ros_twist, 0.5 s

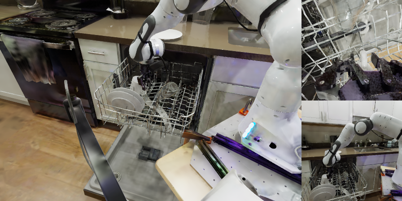R 669 42 -246, -6 4 -100, -32 95 5, 44. Camera -160 548 387, 67 -43 -61, -54 -84 0

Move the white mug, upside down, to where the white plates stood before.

twist: {linear: {x: 0.000, y: 0.000, z: 0.001}, angular: {x: 0.00, y: 0.00, z: 0.00}}
gripper: {position: 0.045}
